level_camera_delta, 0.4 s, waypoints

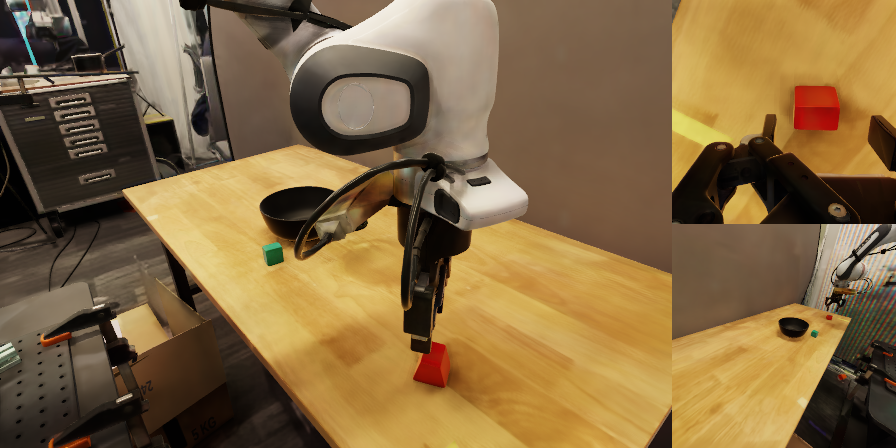R 90 334 372, -1 100 -1, 38 1 92, 65. Camera 409, -2 46 89, 100 5 0

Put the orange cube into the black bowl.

R515553497501503500501
